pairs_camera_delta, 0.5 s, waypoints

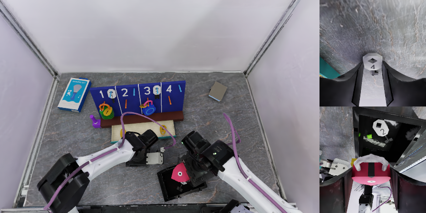R 100 251 707, -9 44 90, 43 83 -36, 66. L -130 247 845, -2 47 88, 0 89 -47, 33. Camera 877, 1 -47 -88

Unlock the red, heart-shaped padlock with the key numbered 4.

R: position x=-6 y=-3 z=-1 rotation rx=+1.8 ry=-2.6 rz=-1.4 grip=-41 | L: position x=+1 y=-14 z=-38 rotation rx=-0.1 ry=-0.2 rz=-0.7 grip=-33
